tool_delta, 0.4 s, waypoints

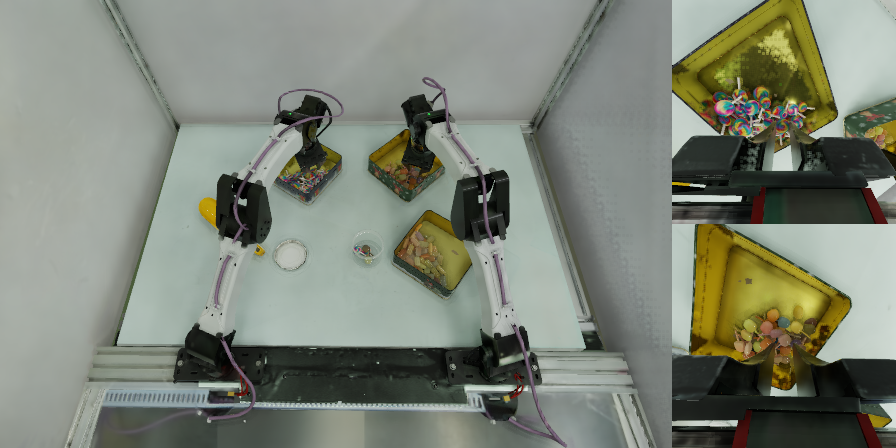R 205 895 715, 15 90 41, 92 3 -40, 29. L -90 883 717, -6 89 44, 90 -14 40, 21. Camera 951, -2 86 51, 100 3 0

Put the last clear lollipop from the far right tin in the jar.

R494501512498497499500 L515506473495505498479
